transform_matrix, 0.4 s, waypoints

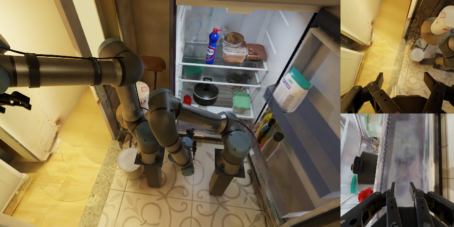R 299 -17 196, 89 -37 -27, -33 -9 -94, 34. L -150 662 849, 32 5 -95, 27 -96 4, 88. Camera -538 38 1384, 64 9 -77, 14 -99 0
right matrix: -0.328 -0.327 0.886 0.299 -0.923 -0.088 -0.374 -0.017 0.200 -0.941 -0.274 0.196; gripper: 0.034
left matrix: 0.908 0.266 0.323 -0.150 0.266 -0.963 0.047 0.662 0.323 0.044 -0.945 0.849; gripper: 0.088

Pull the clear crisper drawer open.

right matrix: -0.455 -0.179 0.872 0.379 -0.890 0.094 -0.445 -0.052 -0.002 -0.979 -0.202 0.229
left matrix: 0.908 0.267 0.323 -0.150 0.266 -0.963 0.047 0.662 0.324 0.043 -0.945 0.848
